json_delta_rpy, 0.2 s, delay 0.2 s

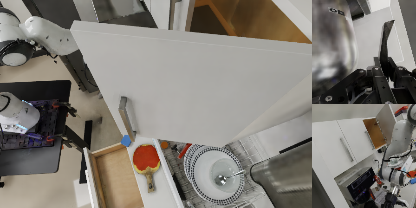R 446 419 131, -14 93 -35, -97 -5 25, 16. Camera 706 -511 1120, 4 45 -89, 100 -8 0

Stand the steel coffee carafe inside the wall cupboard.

{"arm": {"position": {"x": -0.2, "y": -0.1, "z": 0.5}, "grip": 0.00}}
